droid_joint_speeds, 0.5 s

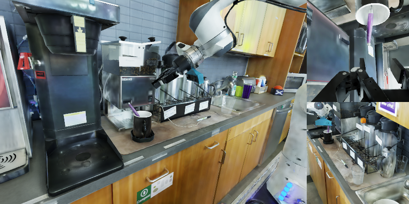R joints 18 -22 0 -148 73 145 -100, 474 237 403, 37 70 -62, -88 47 1, 45. Camera -17 631 504, 75 -60 -27, -61 -79 5

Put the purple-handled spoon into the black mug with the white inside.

done
